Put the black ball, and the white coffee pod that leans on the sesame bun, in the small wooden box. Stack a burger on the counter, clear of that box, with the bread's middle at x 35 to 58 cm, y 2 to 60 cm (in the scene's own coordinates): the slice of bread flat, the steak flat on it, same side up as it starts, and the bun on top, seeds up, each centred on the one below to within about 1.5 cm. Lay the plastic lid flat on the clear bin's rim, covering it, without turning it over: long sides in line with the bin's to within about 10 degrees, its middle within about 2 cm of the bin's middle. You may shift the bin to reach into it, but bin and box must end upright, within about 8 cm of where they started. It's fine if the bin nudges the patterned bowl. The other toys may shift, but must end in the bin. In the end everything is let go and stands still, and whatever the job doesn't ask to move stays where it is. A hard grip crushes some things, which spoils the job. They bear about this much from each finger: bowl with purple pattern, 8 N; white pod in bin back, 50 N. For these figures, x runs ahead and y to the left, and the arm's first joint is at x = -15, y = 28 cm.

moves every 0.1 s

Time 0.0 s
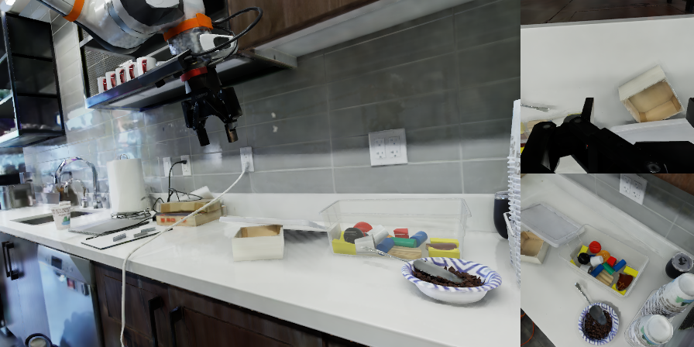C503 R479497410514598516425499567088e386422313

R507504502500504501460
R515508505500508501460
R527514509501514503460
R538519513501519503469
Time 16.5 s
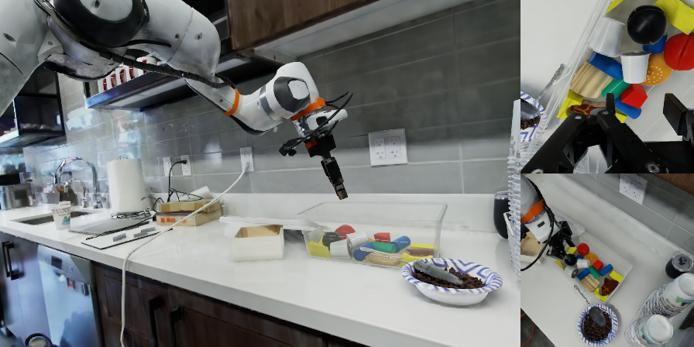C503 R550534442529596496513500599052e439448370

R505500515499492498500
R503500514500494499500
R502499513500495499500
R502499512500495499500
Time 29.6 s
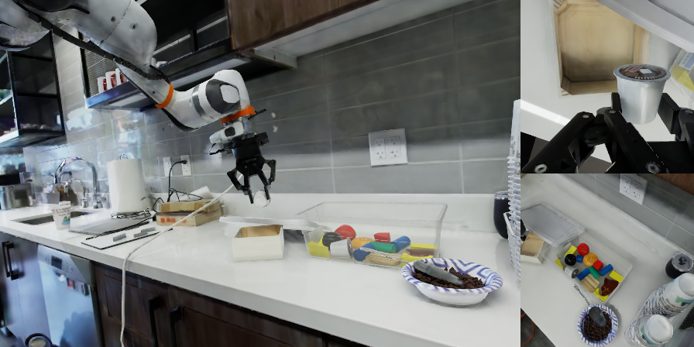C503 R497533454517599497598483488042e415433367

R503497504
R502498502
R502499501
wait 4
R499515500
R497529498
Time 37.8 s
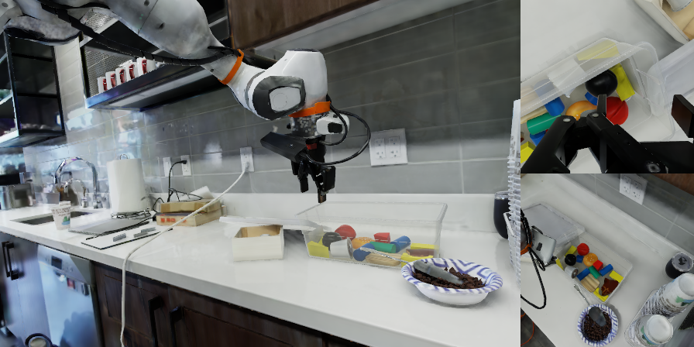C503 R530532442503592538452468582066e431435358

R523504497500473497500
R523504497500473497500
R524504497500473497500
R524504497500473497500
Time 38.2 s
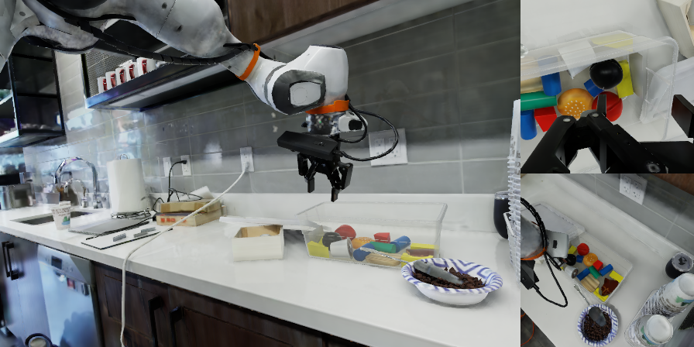C503 R536532440495592538428470563066e438440359

R524505497499474497500
R522505497499477498500
R520505496499481498500
R515506496498487498500
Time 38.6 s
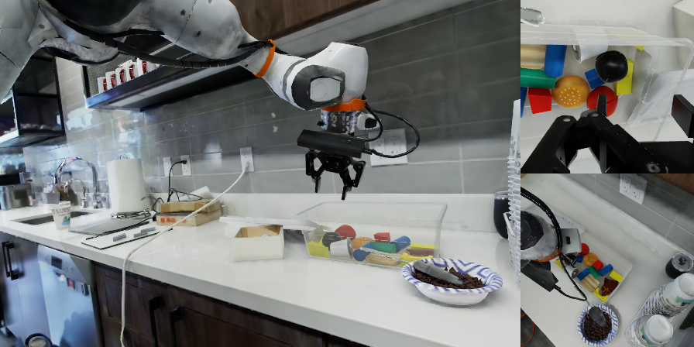C503 R541532440490592538416472546066e444445359

R514506496498489498500
R513505495497489498500
R513505493497488498500
R515505491497487498500
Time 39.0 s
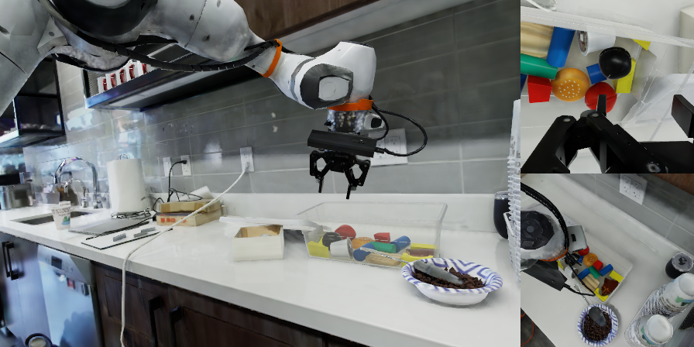C503 R543532440487592538410473535066e447448360

R513506491497490499500
R511506492496494499500
R509506493496497499500
R506506494496498500500
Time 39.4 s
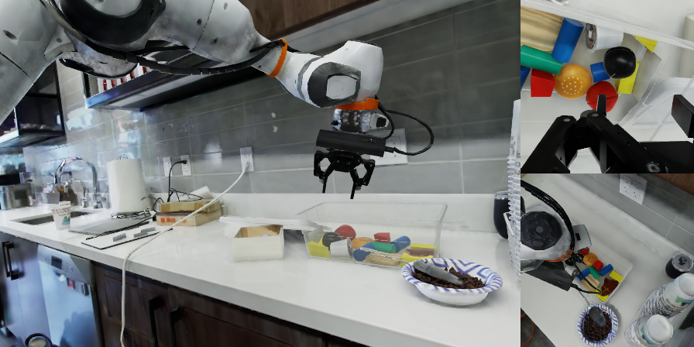C503 R545532440486592537408474529066e450451360

R505505493496499500500
R505505492496499500500
R505504493
R503503496
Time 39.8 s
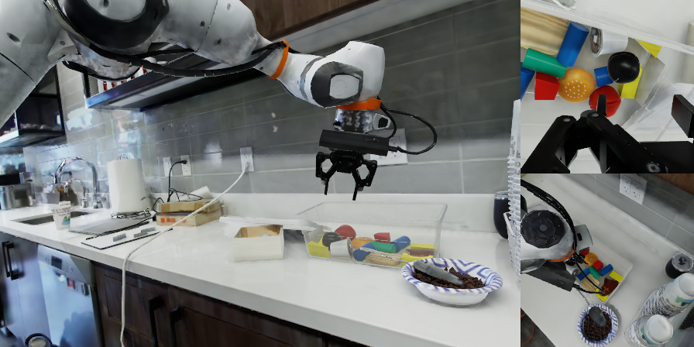C503 R546533438485593534407475528066e451452360

R501502499
hold
hold
hold
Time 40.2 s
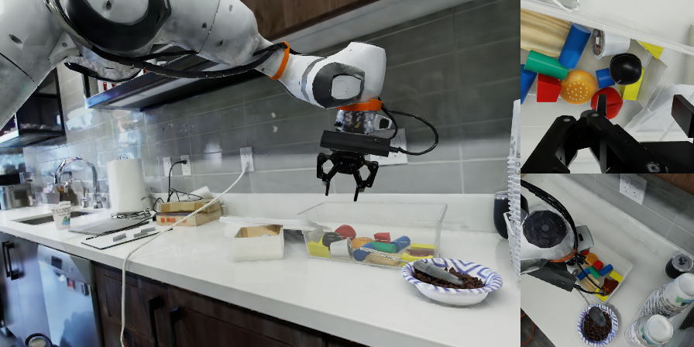C503 R546534438485593534407475529066e451453360

hold
hold
hold
R500510508495500503500
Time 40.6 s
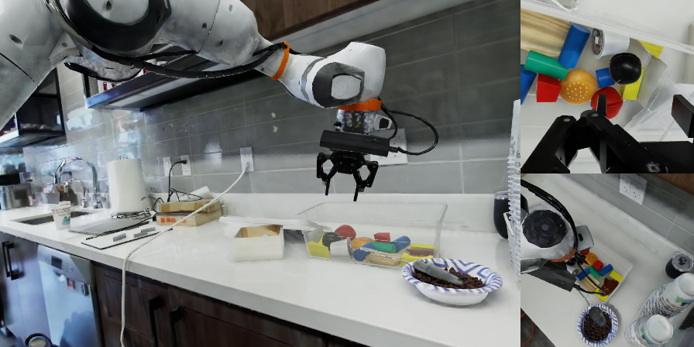C503 R546534438485593533408474529066e452454361

R501520517490500505500
R501533523490500505500
R502545526491500503500
R502546523494499502500
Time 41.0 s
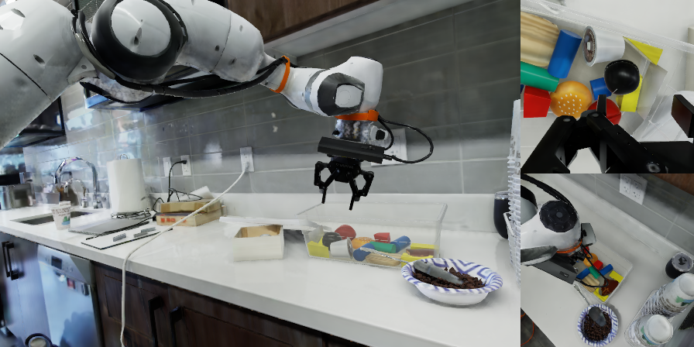C503 R544542443479595525409472532066e455462365

R500547518496499501500
R499542515
R498537512
R501525510
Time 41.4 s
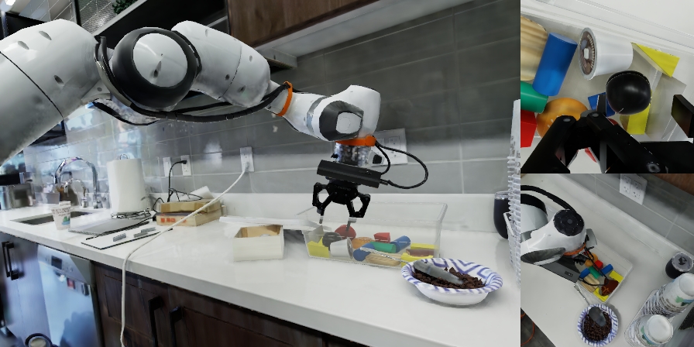C503 R542554446476595521410470532066e457470369

R502522510501501497500
R502519510501501497500
R501519509501501497500
R500519509501501497500
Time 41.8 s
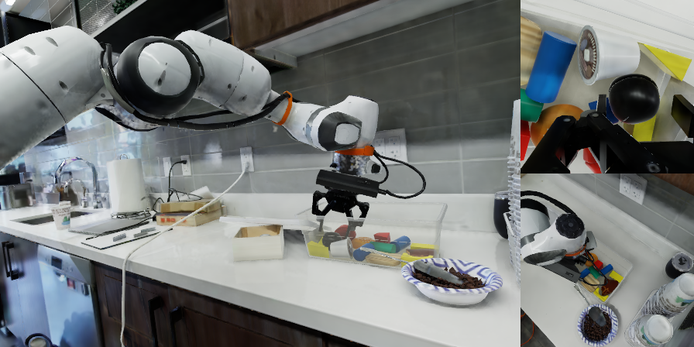C503 R542560448477595521410471532066e458472370

R500516508
R499515506
R499513505
R499512505
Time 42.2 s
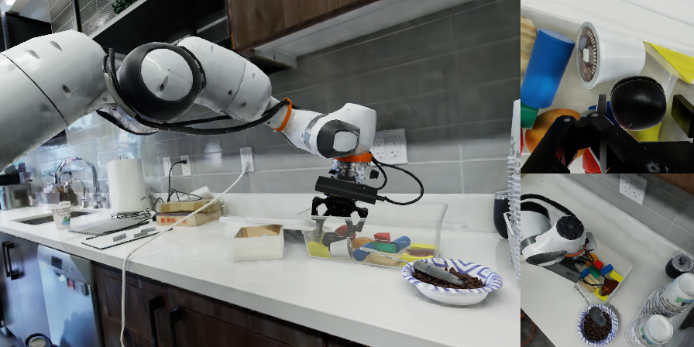C503 R541564449477595521410472532066e458474371

R499512505
R499512504
R499510504
R500507503
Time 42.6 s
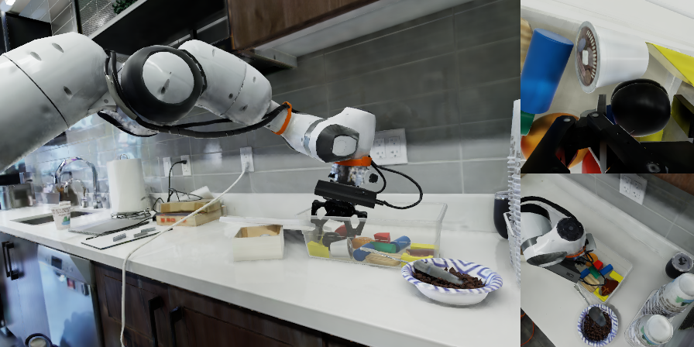C503 R541566449477595521410472532066e458474371

R500505503
R500504503
R500503503
R500503503
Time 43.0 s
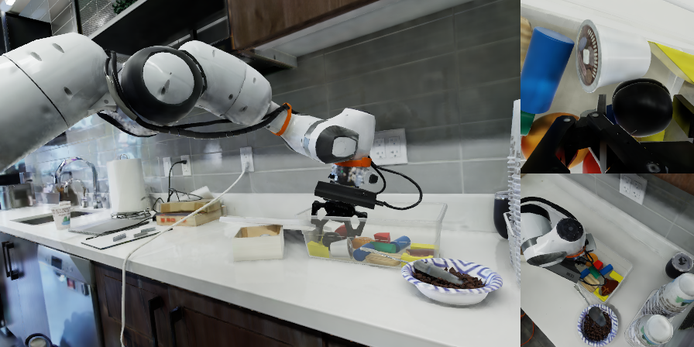C503 R541567450478595521409472532066e458475372

R499503502
hold
R498498499
R498496498
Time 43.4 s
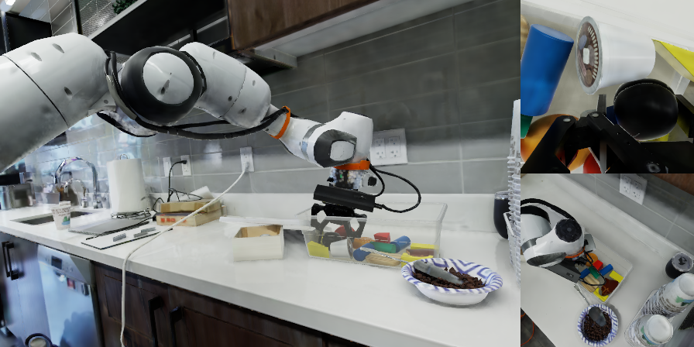C503 R541568451480596521409473533066e457475372

R499495498
R499496499
R499498499
hold
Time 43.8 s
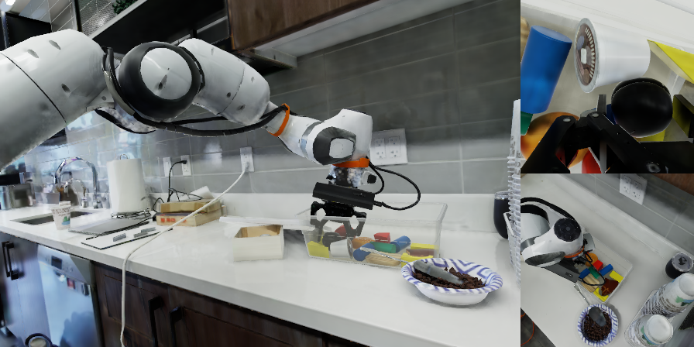C503 R541567450480596522409473533066e457473372

hold
hold
hold
hold
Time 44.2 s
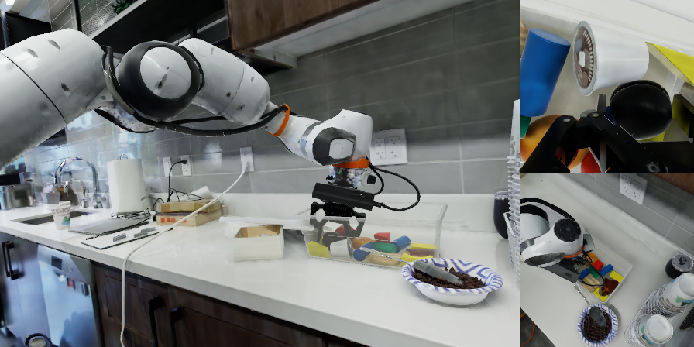C503 R541567450479595521409473533066e457473372

hold
hold
hold
hold
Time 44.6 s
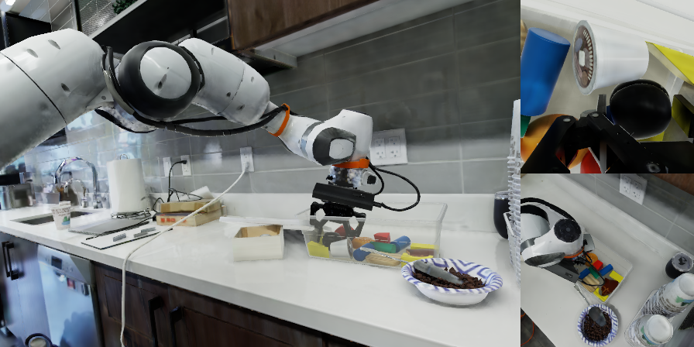C503 R541567450479595522409473533066e457473372

hold
hold
hold
hold
R501500501500500500460
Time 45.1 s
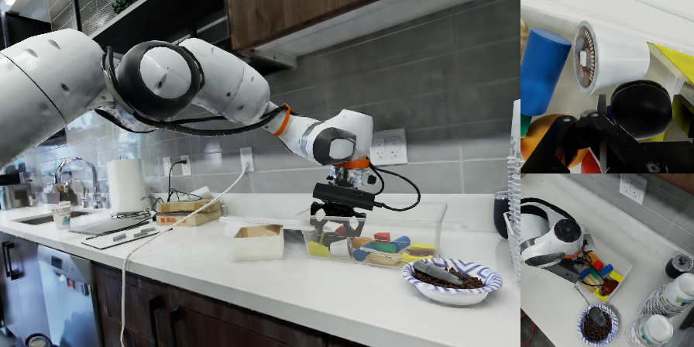C503 R541567450479595522409473532066e457473372

R501500501500500500460
R501500501500500500460
R501500501500500500460
R500501501500499501460
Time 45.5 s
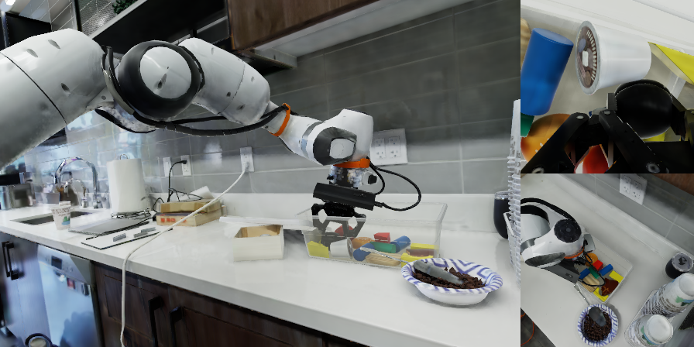C503 R541567450480595522409473532049e457473372

R500501501500499501460
R500501501500500501460
hold
hold
hold
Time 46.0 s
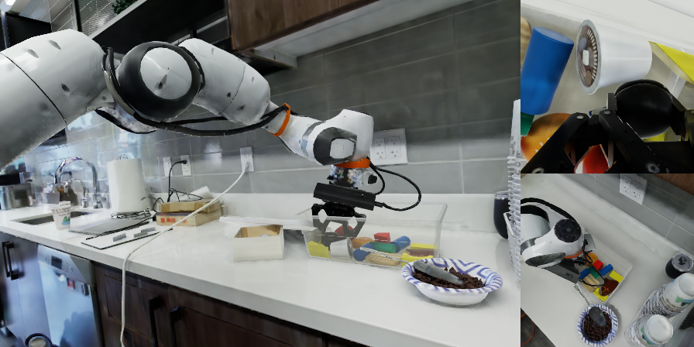C503 R541567450479595522409473532049e457473372

hold
hold
hold
R500489500
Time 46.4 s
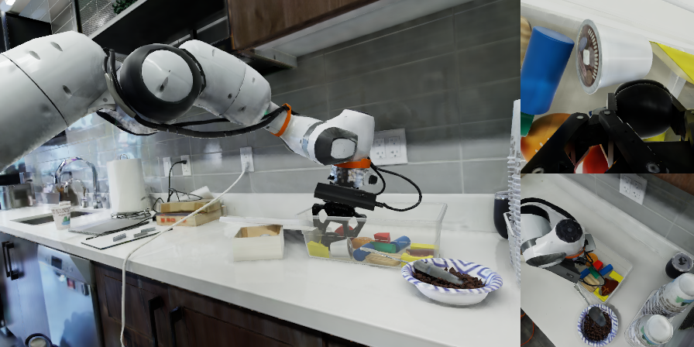C503 R541567450479595522409472532049e457474372

R501478499
R503457496500502500490
R505440492499504500490
R503426488496512499490
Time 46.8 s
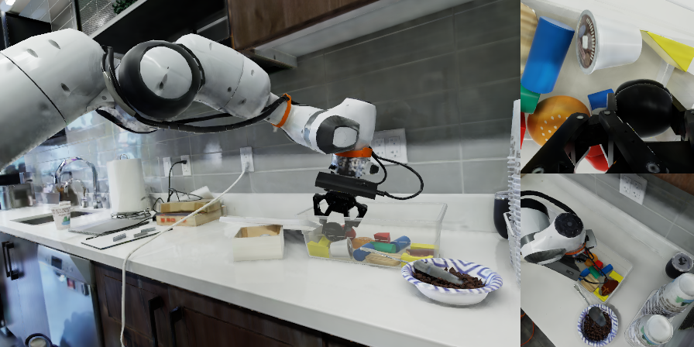C503 R543558450479595523410472533049e457472371

R501420484494518499490
R496422483491523498490
R492428482489526498490
R477446487488527498490
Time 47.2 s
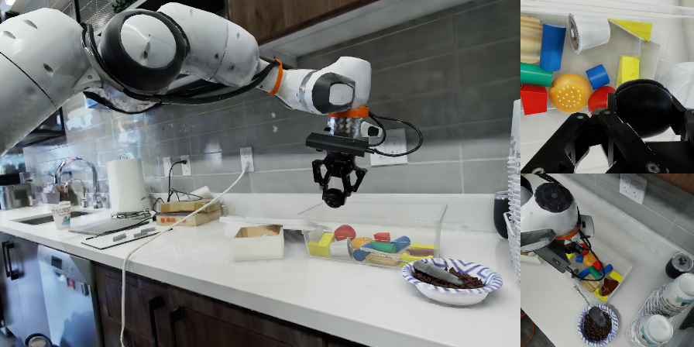C503 R544535449484596524419474553049e453463369

R463463491488527498490
R452482495488525499490
R447495497489523498490
R449501497491521497490
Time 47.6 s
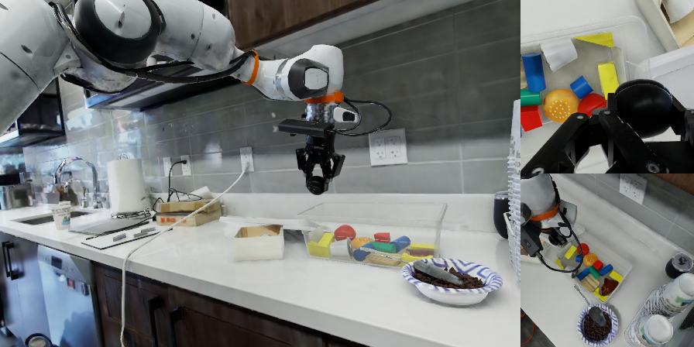C503 R535528453487597519432478570049e445454370

R449504496491520496490
R449503494492520496490
R450501494492520496490
R450500494493520496490
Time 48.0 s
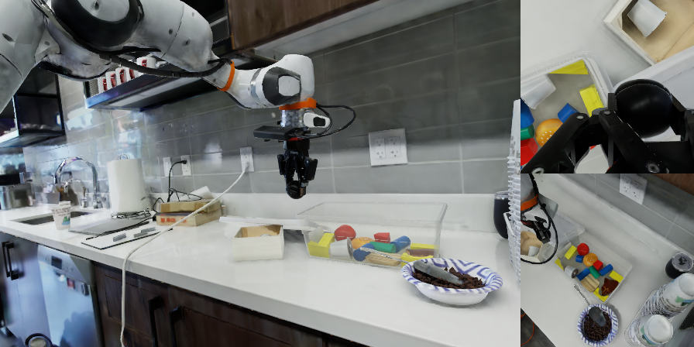C503 R519531458491599513448484584049e435446371

R450500495493520495490
R451500495493519495490
R451500496494519495490
R452500497494519495490
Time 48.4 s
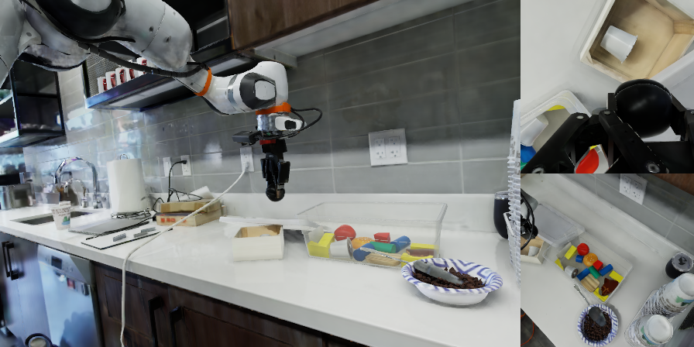C503 R505532462494600508465491593049e427441371

R456500496494518495490
R467499493496513495490
R473498492497511496490
R478498490497510496490
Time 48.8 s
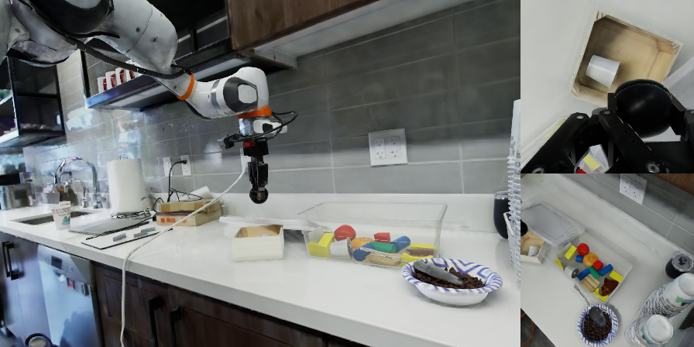C503 R495533465495600504476495597049e423439372

R480498490497510496490
R482498490497508495490
R483497491498507496490
R486497490498506496490
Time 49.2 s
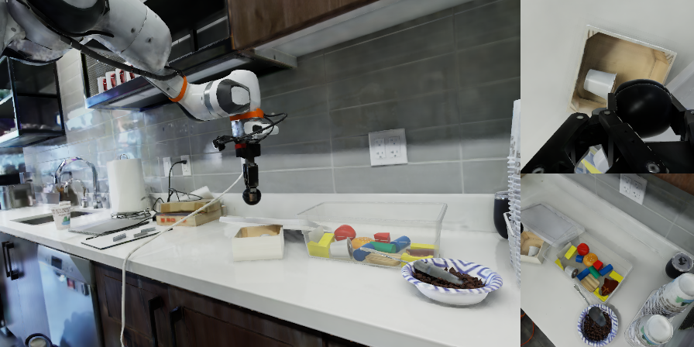C503 R490533466496600502485498599049e420438372

R488496490499505496490
R489496489498505496490
R489496489498504496490
R489496489498504496490
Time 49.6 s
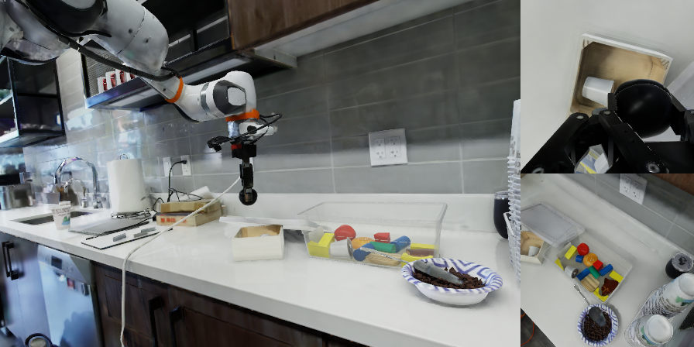C503 R487533467496600501489499599049e419438372

R491496488499503496490
R494496487499502496490
R496496486499501496490
R498496486499501496490
